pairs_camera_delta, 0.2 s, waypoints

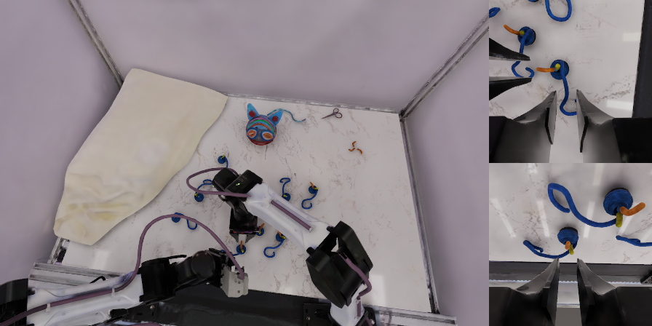R -7 215 777, -3 54 84, 100 8 -1, 20. L -42 274 751, 73 8 68, -5 100 -6, 22. Camera 864, 1 -44 -90

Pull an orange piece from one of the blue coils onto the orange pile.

R: position x=+4 y=+5 z=-1 rotation rx=-1.4 ry=+0.9 rz=-0.5 grip=-1 | L: position x=+2 y=-1 z=-1 rotation rx=+0.3 ry=+0.3 rz=-0.4 grip=-1
